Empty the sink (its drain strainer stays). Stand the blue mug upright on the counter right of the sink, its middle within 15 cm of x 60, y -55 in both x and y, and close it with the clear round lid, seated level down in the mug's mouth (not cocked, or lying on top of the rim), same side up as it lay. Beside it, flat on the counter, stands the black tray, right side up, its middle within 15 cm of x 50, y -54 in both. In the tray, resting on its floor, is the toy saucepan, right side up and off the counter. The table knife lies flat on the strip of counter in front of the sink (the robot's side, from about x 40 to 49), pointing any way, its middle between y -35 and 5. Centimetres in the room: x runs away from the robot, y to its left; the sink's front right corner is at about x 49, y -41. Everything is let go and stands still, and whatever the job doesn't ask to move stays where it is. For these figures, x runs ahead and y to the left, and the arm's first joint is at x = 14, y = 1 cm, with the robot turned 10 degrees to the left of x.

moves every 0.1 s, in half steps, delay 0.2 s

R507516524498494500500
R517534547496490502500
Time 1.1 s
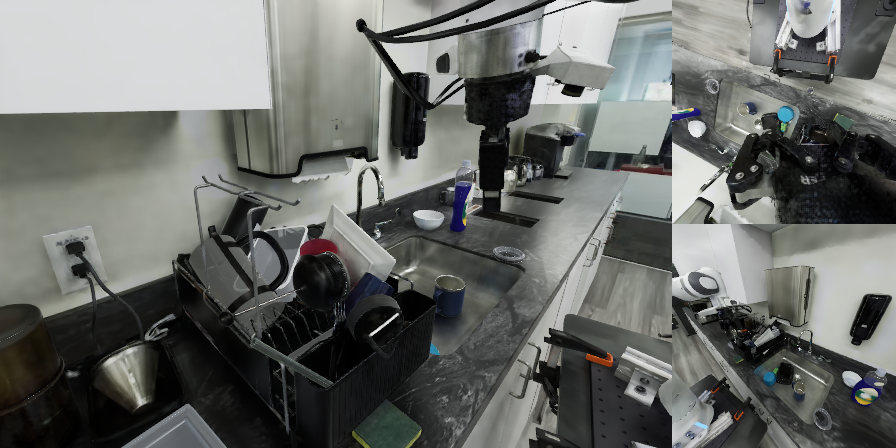C521 R560539365520597516459523412088e656446313

R524550569496484504500
R522546565496486504500
R524548569496486504500
R522548571498484504500
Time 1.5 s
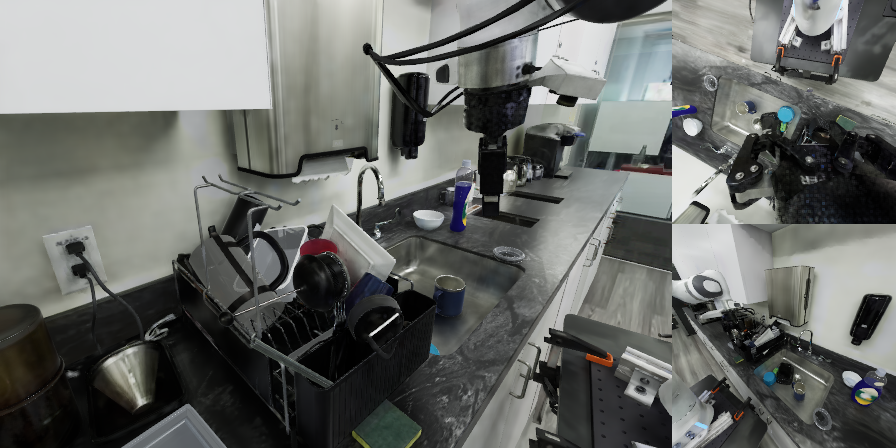C521 R562543370519597515463521410088e656446314

R524554579498480504500
R522546565498484504500
R522548565496484504500
R522548569496482504500
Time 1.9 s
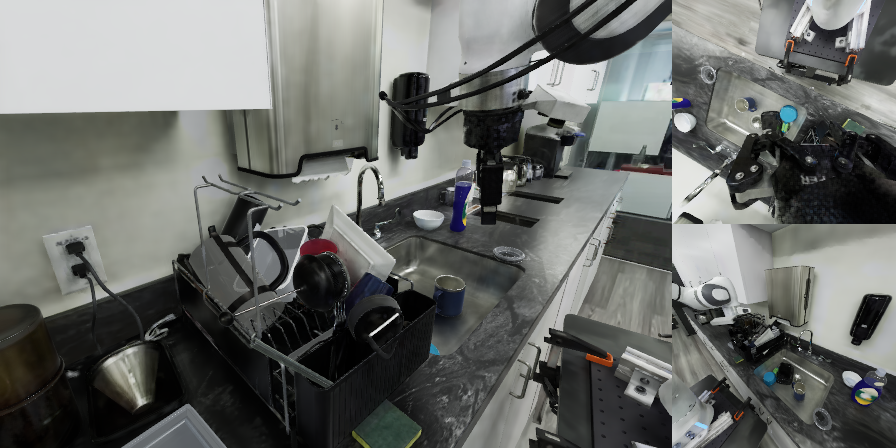C521 R565550380517598514469519407088e654445316

R524552579496480504500
R520544565498484502500
R522548567498484502500
R520550569498482504500
